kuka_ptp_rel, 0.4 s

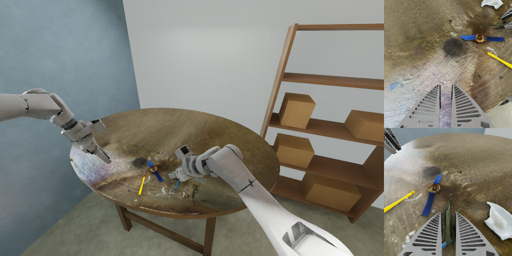R joints -50 -7 -34 -102 6 -68 16, 450 114 25, 50 50 -70, 71 -71 0, 30. L joints -20 57 113 -51 -45 21 -62, 483 445 80, 22 -27 -94, -78 -63 0, 25. Base. Camera -109 25 609, 87 0 -50, 1 -100 1

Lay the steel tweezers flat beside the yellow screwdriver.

R: PTP_REL {A1 -0.23, A2 0.00, A3 -0.10, A4 0.54, A5 -0.06, A6 0.75, A7 -0.05}
R: GRIP(30.5)
L: GRIP(26.0)
